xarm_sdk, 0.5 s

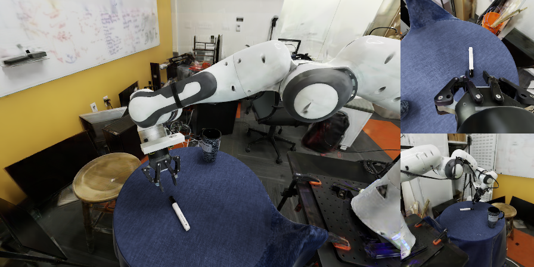R 668 16 85, -39 40 -83, 73 69 0, 49. Camera 489 387 602, 15 -80 -57, -98 -21 3
arm.set_servo_cartesian([667.6, 15.9, 85.4, -179.7, -34.1, 133.2])
arm.set_gripper_position(471)

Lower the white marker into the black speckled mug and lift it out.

arm.set_servo_cartesian([664.4, 17.4, 44.1, -180.1, -32.2, 133.8])
arm.set_gripper_position(470)
